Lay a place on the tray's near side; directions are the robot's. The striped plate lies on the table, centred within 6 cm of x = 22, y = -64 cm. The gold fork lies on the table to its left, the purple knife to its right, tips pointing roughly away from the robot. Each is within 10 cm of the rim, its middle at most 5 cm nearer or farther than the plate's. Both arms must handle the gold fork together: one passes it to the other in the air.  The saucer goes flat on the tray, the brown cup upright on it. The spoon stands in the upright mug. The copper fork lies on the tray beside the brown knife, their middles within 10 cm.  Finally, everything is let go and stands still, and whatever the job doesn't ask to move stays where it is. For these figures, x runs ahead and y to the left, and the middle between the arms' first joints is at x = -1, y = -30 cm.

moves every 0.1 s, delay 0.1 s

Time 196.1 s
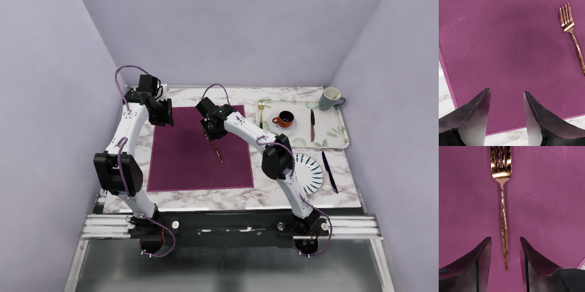C560 R493720385482591537589499545029 L445694387518587546598482496036

R495521497495501499500
R496519497496501499500
R498513496497500499500
R499504497
hold
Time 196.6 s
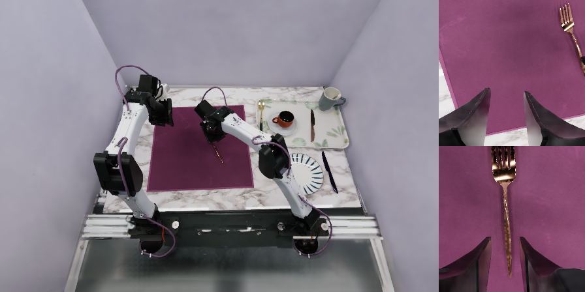C560 R491726385483592534590500544029 L445694387518587546598482496036

hold
hold
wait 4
R500505501501499501500
R499511503
R499516503
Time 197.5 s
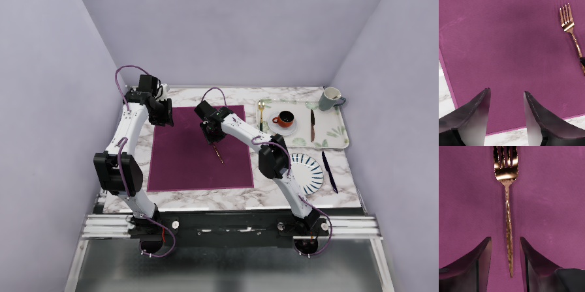C560 R491727384483593533590500545029 L445694387518587546598482496036

R497512506502499503500
R496508507503499503500
R497507506503499503500
R496504506503499503500
R497505505502499502500
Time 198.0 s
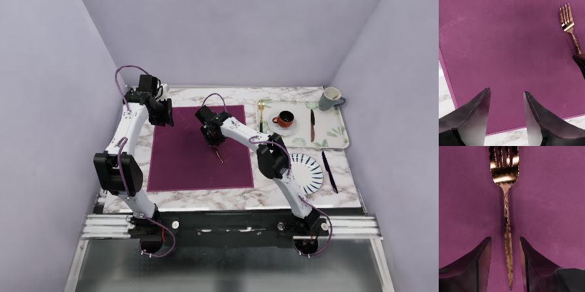C560 R492734383484593532589500545029 L445694387518587546598482496036

R497501506502499502500
R498501505
R500504504
R501508502501499500500
R500504502
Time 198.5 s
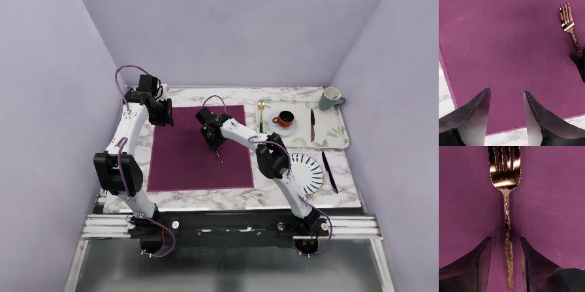C560 R491736383483593533589501545029 L445694387518587546598482496036

R499500504
R499499505
R500499504
R500499504
R500499504
R500499504
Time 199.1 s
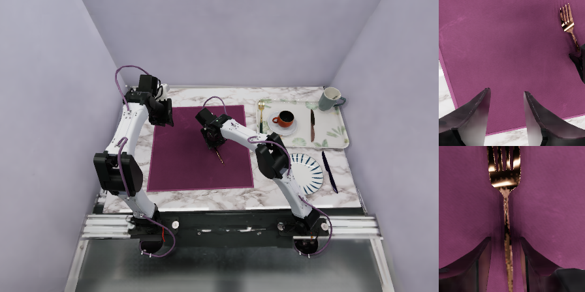C560 R491737383483593533589501545029 L445694387518587546598482496036

R500500502
hold
hold
hold
R500499500500500500470
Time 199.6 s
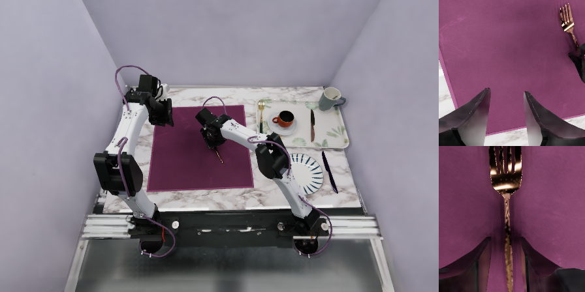C560 R491737384482593533589501546029 L445694387518587546598482496036

R500499500500500500470
R500499500500500500481
R500499500500500500494
R500499500500500500494
R500499500500500500494
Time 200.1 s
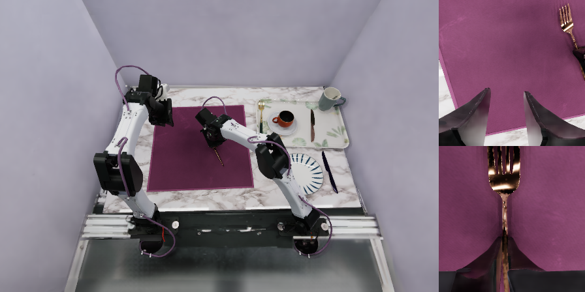C560 R491737384482593534589500546006 L445694387518587546598482496036

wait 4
R500490501500502501494
R499481503501503502494
R510475504500504501494
R521468506500506500494
R534469511500507500494
R544467517501508501494
R547471518502508502494
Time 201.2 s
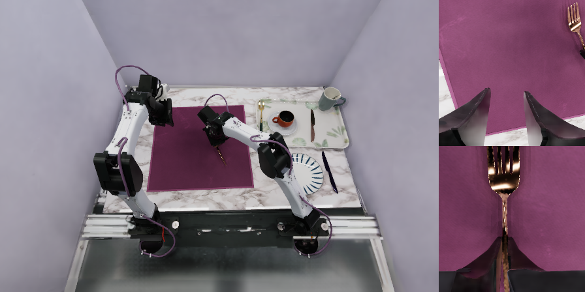C560 R496734385484593533590500543006 L445694387518587546598482496036

R549476515501507501494
R545481513500506501494
R542482513501505501494
R528484509501503502494
R530481509501503502494
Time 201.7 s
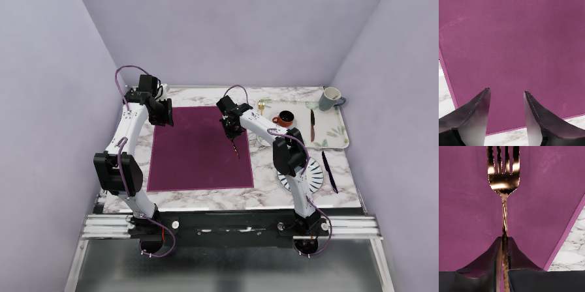C560 R514728391489593534594499533006 L445694387518587546598482496036

R531478510501503502494
R538476510500504501494
R545474511500506501494
R548473509499506500494
R546473507499505500494
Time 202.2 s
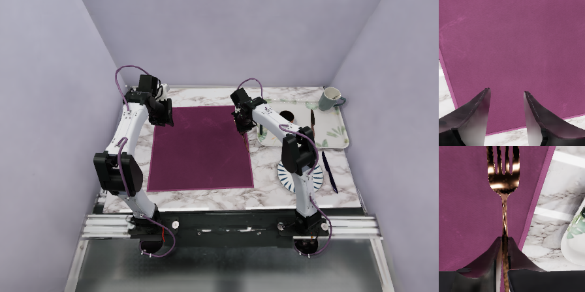C560 R527723397490593536596500527006 L445694387518587546598482496036

R544473505499504500494
R543471506499504501494
R542469508500505501494
R542465510500505502494
R541463511501505502494
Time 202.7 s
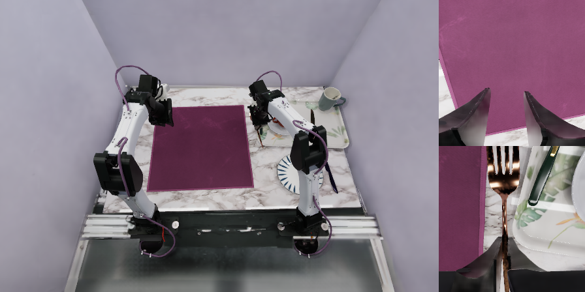C560 R544717400494594534598499520006 L445694387518587546598482496036

R541463510501505501494
R541467508500505501494
R541470507499504501494
R541474506498504501494
R542481508497505501494
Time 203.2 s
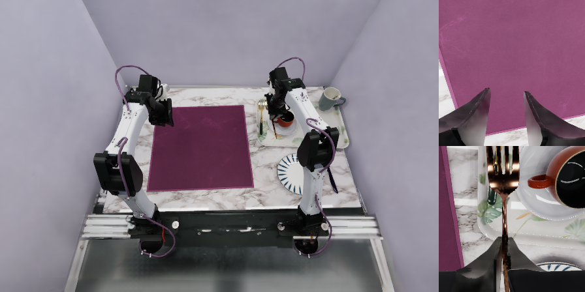C560 R560705406496593538599499511006 L445694387518587546598482496036

R542490509496505500494
R541498510495505500494
R541506511495505501494
R541509514497506501494
R541512516499506501494
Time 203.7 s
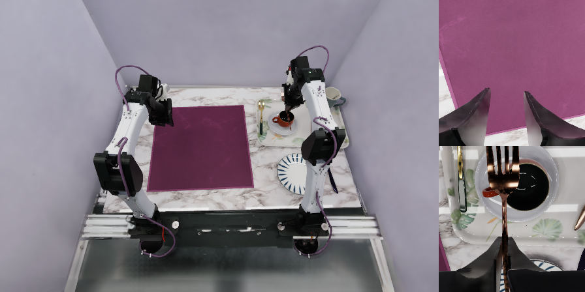C560 R577698413500592540600499503006 L445694387518587546598482496036

R529511511499505501494
R526517512499504501494
R526522515501504502494
R530527520502505502494
R526524519503505501494
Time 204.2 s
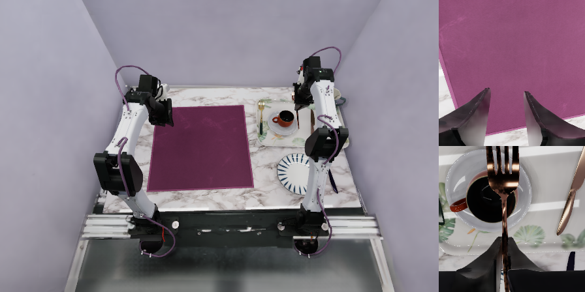C560 R589701417503592540600499496006 L445694387518587546598482496036

R526533518501505501494
R522541515500505501494
R524547516500505501494
R528553514499506501494
R530551515500507501494
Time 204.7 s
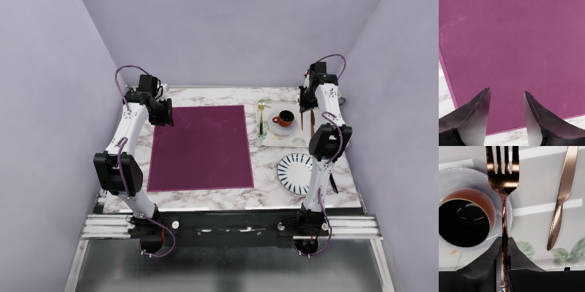C560 R598711420505592540599499489006 L445694387518587546598482496036

R526545514501506501494
R520540512501505501494
R514536510501504501494
R510529509501503501494
R508528507
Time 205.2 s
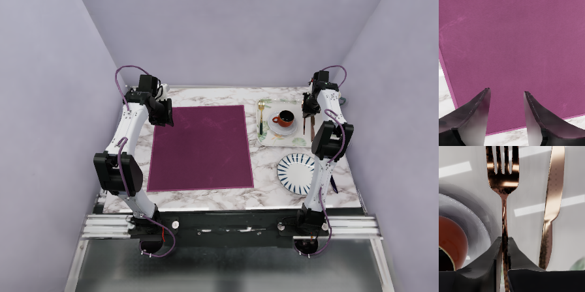C560 R606724422507592539599499483006 L445694387518587546598482496036

R507527506
R506527504
R506525503
R505523502
R504523501498501502494
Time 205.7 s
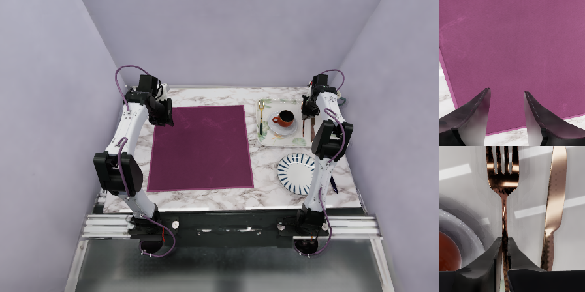C560 R607729423508591540598499483006 L445694387518587546598482496036

R504523500498501502494
R503523499497501502494
R503521499
R503519499
R503517500
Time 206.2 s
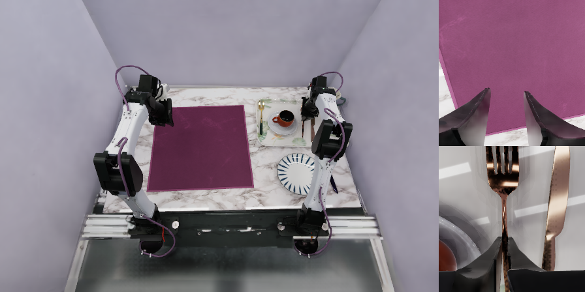C560 R607732423508592539598499483006 L445694387518587546598482496036

R503516500
R503516500
R503515500
R502513500
R501508499
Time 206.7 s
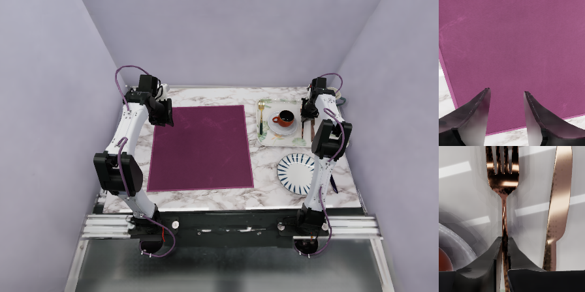C560 R608734423507592538598500482006 L445694387518587546598482496036

R500503500
hold
R499498500
R499498500
hold
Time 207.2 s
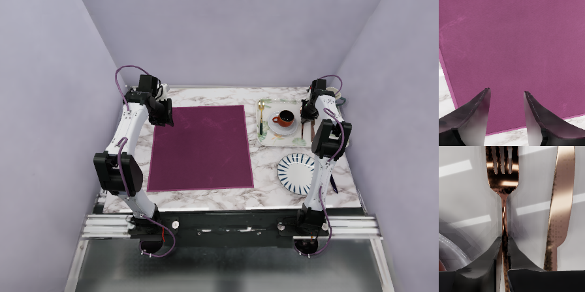C560 R608736423506593537598501482006 L445694387518587546598482496036

R499498499
R499498499
R499498500
R500498499
R500498499
R500498499500500499518
R499498499500500500518
R499498500500500500516
R501497500
R501497500
R501497500
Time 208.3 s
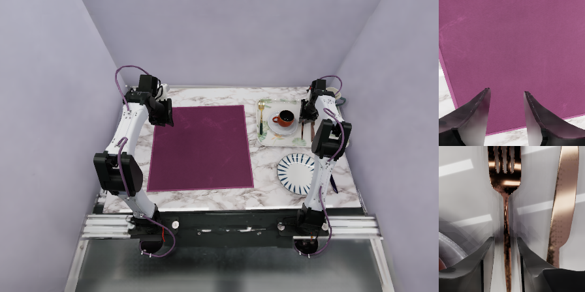C560 R608737423506593537598501482023 L445694387518587546598482496036

R501498500
R501497500
R501497500
R501498500
R500498500
R501498500
R500498500
R500498500
R500498500
R500498500
R500498500
R500498500
R500498500
R500498501
R500488502502500499500
R501478504503500499500
R497459502506500499500
R493442501508499499500
R485426500511499498500
R480418499513499498500
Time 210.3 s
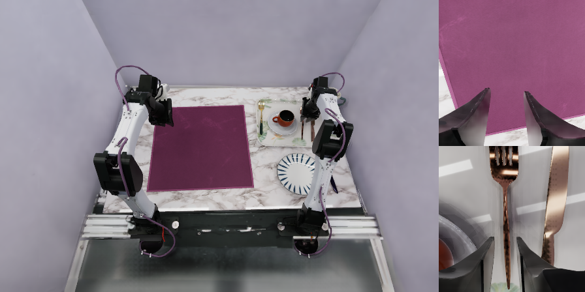C560 R608729422506592538598501482023 L445694387518587546598482496036

R472420499514499498500
R466425499515499499500
R457437499516500499500
R451446499516501499500
R449465498514501499500
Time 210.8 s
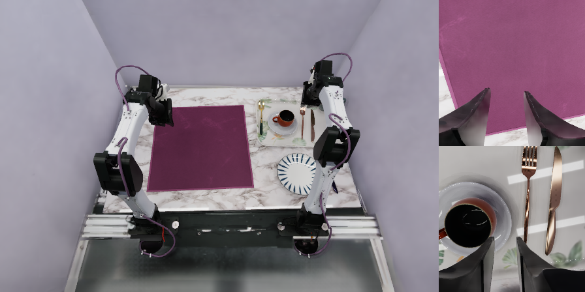C560 R597700420508583555599500485023 L445694387518587546598482496036

R450479502514501500500
R455490505513502500500
R458499507514503500500
R457501509516503501500
R458501510517503501500
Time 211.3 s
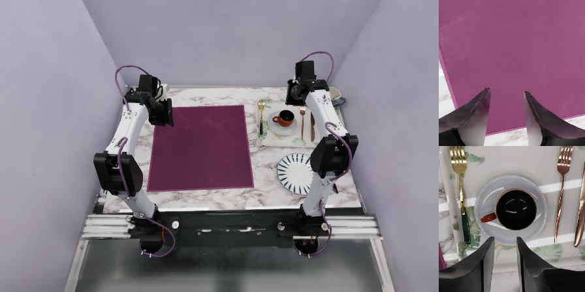C560 R577694416507577563599500488023 L445694387518587546598482496036

R460505512519502501500
R463511514520502501500
R467517513519502502500
R472523513518502502500
R475524514518501502500
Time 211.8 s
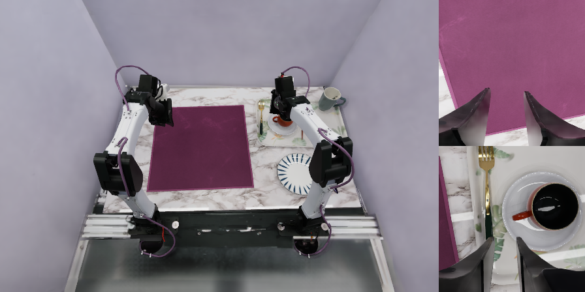C560 R562702414507569572600500491023 L445694387518587546598482496036

R479526513517501502500
R484513514515502503500
R486510514514502503500
R488510513513502503500
R489518509510501502500
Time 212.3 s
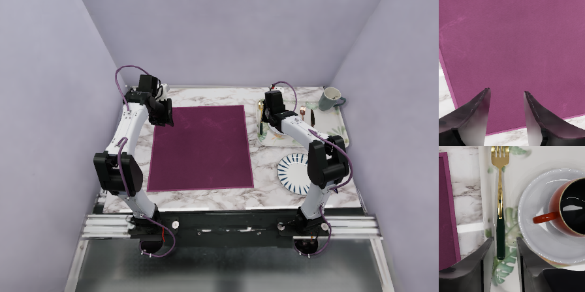C560 R556713414506562579600500492023 L445694387518587546598482496036

R490521505507501501500
R491517507506501501500
R493517507505501501500
R494519505503501501500
R495523503
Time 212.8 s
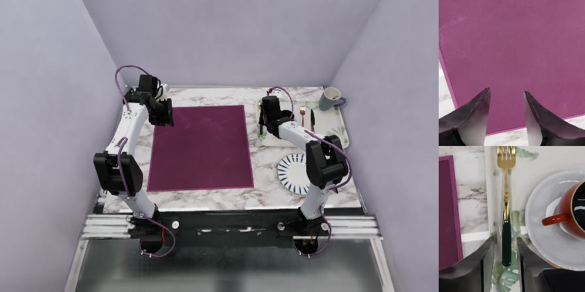C560 R554716414506557582600501492023 L445694387518587546598482496036

R495524501500501500500
R495526501
R495526500499500499500
R495525501
R496522501
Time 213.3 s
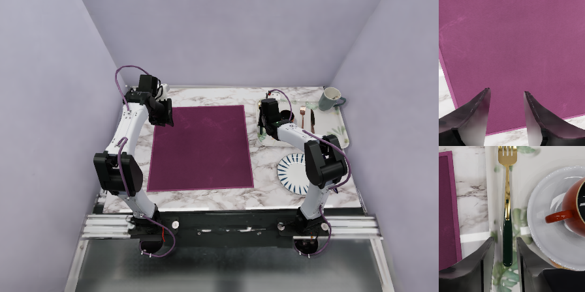C560 R553718413506557582600501493023 L445694387518587546598482496036

R497519502
R497518502
R497517503
R497517503
R498516502
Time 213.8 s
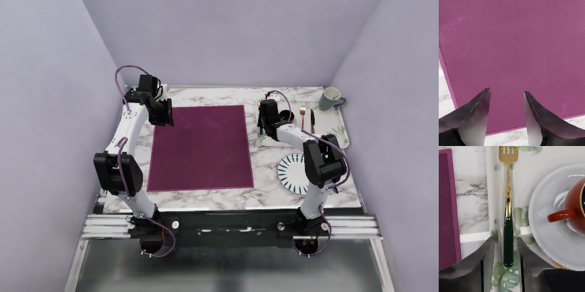C560 R553720413506557582600501493023 L445694387518587546598482496036

R499510501
R499502501
R499496503
R499496502
R500498500
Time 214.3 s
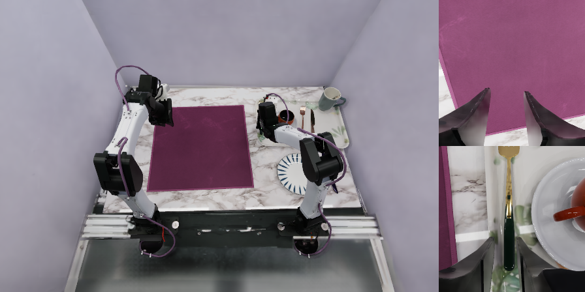C560 R552724413506557582600500493023 L445694387518587546598482496036

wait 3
R501504500
R501509500501500501500
R502516498
R503522497
R502520498
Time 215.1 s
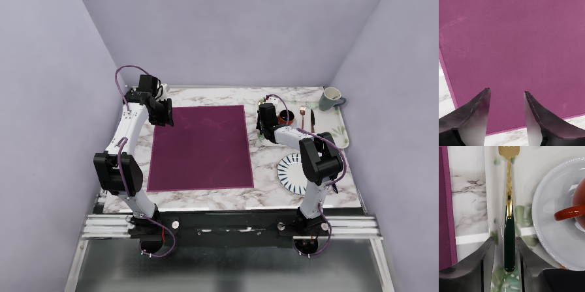C560 R552726413506556583600501492023 L445694387518587546598482496036

R501518500
R500514501
R500513501
R501512500
R501512499
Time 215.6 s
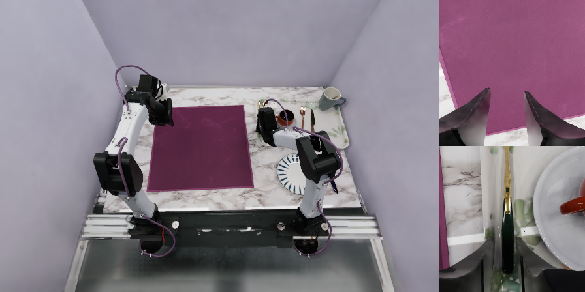C560 R552731413506556583600501492023 L445694387518587546598482496036

R501512499499500500500
R501514498
R501514498
R502512498
R501509498
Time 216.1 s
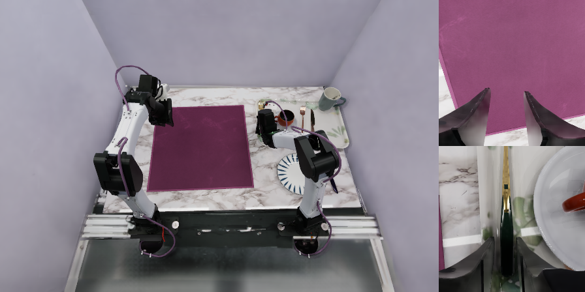C560 R553733412506555583600501492023 L445694387518587546598482496036

R501509498
R500509498497499500500
R500508498497499500500
R499508497497499500500
R498507497497498500500
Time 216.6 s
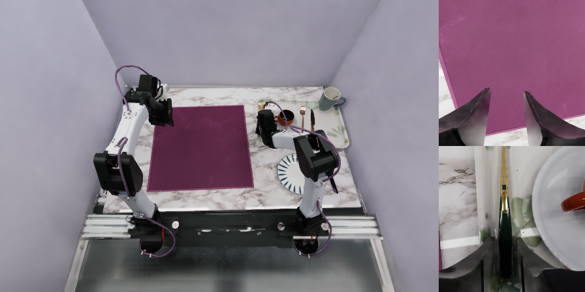C560 R553734413507555583600501491023 L445694387518587546598482496036

R498506497497498500500
R498505497497498500500
R498504497
R498503498
R499502498
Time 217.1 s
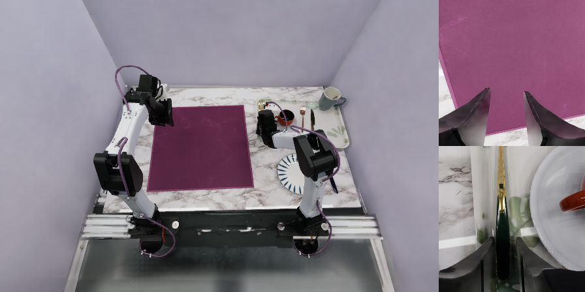C560 R554734413508555583600500490023 L445694387518587546598482496036

R499502498
R498501498
R498501499
R498500499
R498500499
R498500499
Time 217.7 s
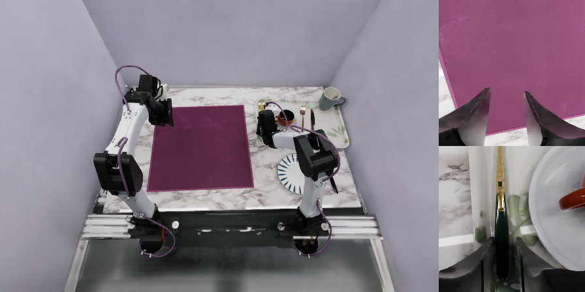C560 R554735412508556582600500491023 L445694387518587546598482496036

hold
hold
hold
hold
hold
R498500500500500500477
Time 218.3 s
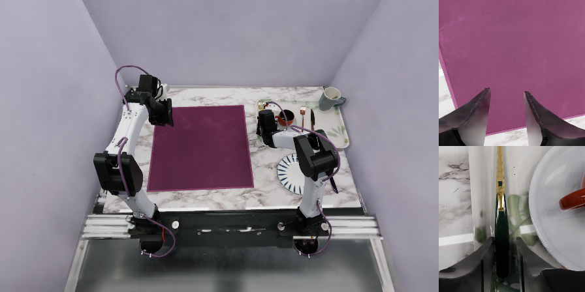C560 R554735412508557582600500491023 L445694387518587546598482496036

R499500500500500500477
R499500500501500500485
R500500500501500500486
R500500500501500500486
hold
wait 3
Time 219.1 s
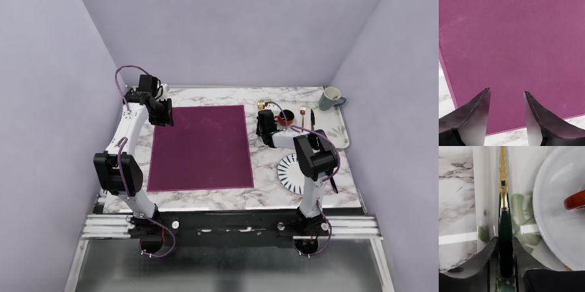C560 R553735412506557582600500492015 L445694387518587546598482496036

R503500500
R502500500
R502500500
R502500500
R502500500
R502500500
R502500500
R502500500
R502500500
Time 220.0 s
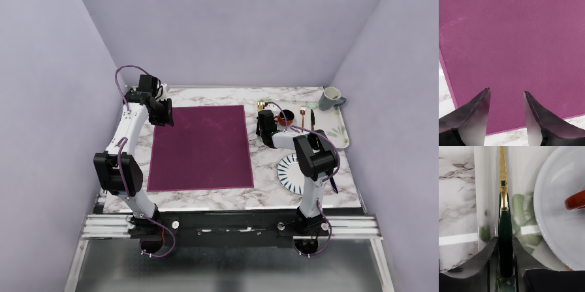C560 R553735412506556582600500492015 L445694387518587546598482496036

R502488502501501499490
R502476504503502498490
R501467497502502496490
R500457490502502494490
R496453478502503493490
R493452470504503493490
R496459476505504495490
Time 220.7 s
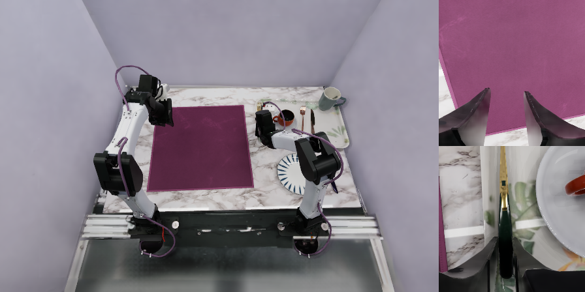C560 R551731407508559580600495494015 L445694387518587546598482496036

R499463473505505495490 L506500500500499500500
R503464474506508494490 L512500499499498499500
R504462469507509493490 L516500499
R501455468509509494490 L527500498498497498500
R497453468511508494490 L534500498498497498500
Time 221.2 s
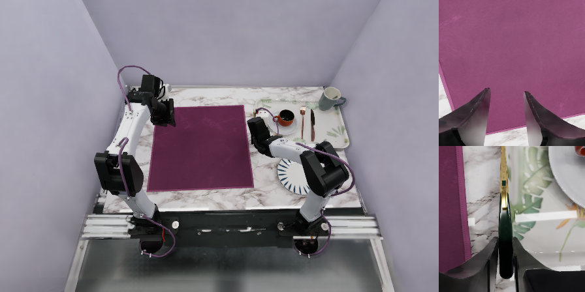C560 R545726392509560579599487498015 L448694386518587545598482496036

R499454469512508494490 L538500497497497498500
R501456468513509494490 L541501498497497498500
R501458468514508494490 L541501499497496499500
R502459468515508494490 L541503499496496499500
R501464470515508494490 L543504498495496499500
